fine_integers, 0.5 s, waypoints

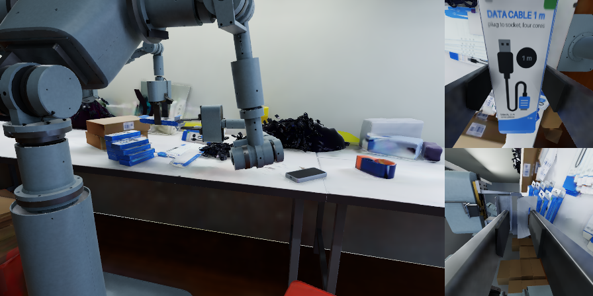R 415 -71 177, -1 100 -5, 2 -5 -100, 28. L 415 36 186, 1 0 -100, -100 -1 -1, 62. Camera -647 -542 382, 93 26 -26, 27 -96 0
41451,-7137,17671,-16207,-250,-138,2784,41473,3551,18581,-22338,22023,-47,6158

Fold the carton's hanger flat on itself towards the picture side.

41429,-7425,17824,-15403,-188,-76,2824,41435,3574,18550,-22361,22042,-75,4808
